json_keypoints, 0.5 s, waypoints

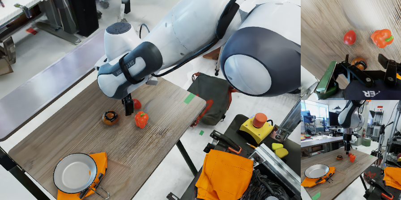R 681 -28 67, 2 0 -100, -83 56 -2, 80. Camera 233 384 830, 40 -50 -77, -78 -63 0
{"arm": {"points": [678.5, -28.8, 187.0, 722.4, -56.4, 67.8, 639.8, -0.3, 66.2]}}

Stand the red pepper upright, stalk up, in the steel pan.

{"arm": {"points": [615.0, -36.4, 212.0, 655.0, -65.7, 91.8, 574.3, -7.1, 92.1]}}
